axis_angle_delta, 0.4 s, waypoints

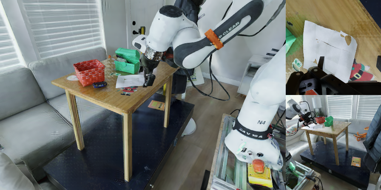R 490 77 45, 43 -24 -87, -63 62 -47, 87. Camera 142 670 369, 43 -74 -52, -86 -51 0

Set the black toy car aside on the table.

position: 5.2 4.6 2.8; rotation: 0.44 -0.13 -0.89 26.4; gripper: 8.7
